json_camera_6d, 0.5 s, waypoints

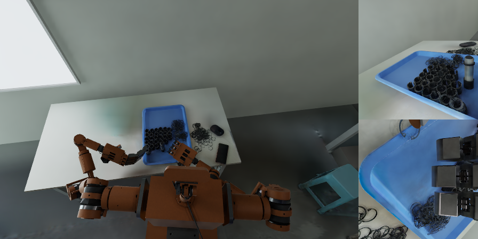R -7 282 1393, 10 39 92, 9 91 -39, 31, tips -132 -55 129, -134 -94 127, -107 -119 125, -85 -144 112. L -381 191 1343, 5 -57 82, 93 -27 -24, 121, tips -131 37 143, -216 177 107, -192 209 104, -161 233 94. Camera 1399, 0 -56 -83
{"right": {"position": [-0.007, 0.282, 1.393], "rotation": [0.990, -0.125, -0.059, 0.092, 0.914, -0.395], "gripper": 0.031, "thumb": [-0.132, -0.055, 0.129], "index": [-0.134, -0.094, 0.127], "middle": [-0.107, -0.119, 0.125], "ring": [-0.085, -0.144, 0.112]}, "left": {"position": [-0.381, 0.191, 1.343], "rotation": [-0.355, -0.775, -0.523, 0.934, -0.267, -0.239], "gripper": 0.121, "thumb": [-0.131, 0.037, 0.143], "index": [-0.216, 0.177, 0.107], "middle": [-0.192, 0.209, 0.104], "ring": [-0.161, 0.233, 0.094]}}

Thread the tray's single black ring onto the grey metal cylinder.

{"right": {"position": [-0.004, 0.305, 1.410], "rotation": [0.987, -0.156, -0.049, 0.122, 0.905, -0.408], "gripper": 0.055, "thumb": [-0.131, -0.051, 0.134], "index": [-0.156, -0.113, 0.131], "middle": [-0.133, -0.142, 0.130], "ring": [-0.110, -0.167, 0.117]}, "left": {"position": [-0.380, 0.194, 1.344], "rotation": [-0.355, -0.775, -0.523, 0.934, -0.267, -0.239], "gripper": 0.121, "thumb": [-0.131, 0.038, 0.143], "index": [-0.216, 0.177, 0.107], "middle": [-0.191, 0.209, 0.105], "ring": [-0.161, 0.232, 0.094]}}
